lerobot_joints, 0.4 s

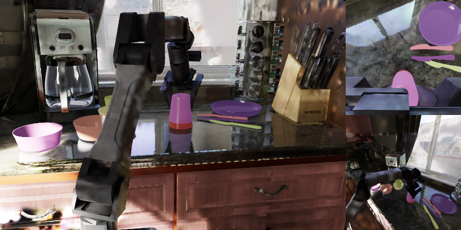R joints -24 131 132 -66 0 0, 456 -205 63, 38 -17 -91, -41 -91 0, 66. Camera -456 -73 298, 96 -11 -27, -12 -99 0
{"j1.pos": -24.2, "j2.pos": 130.8, "j3.pos": 131.5, "j4.pos": -65.9, "j5.pos": 0.0, "j6.pos": -0.2, "grip.pos": 90}

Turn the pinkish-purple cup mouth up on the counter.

{"j1.pos": -24.3, "j2.pos": 131.8, "j3.pos": 135.2, "j4.pos": -68.5, "j5.pos": -0.2, "j6.pos": -0.2, "grip.pos": 82}
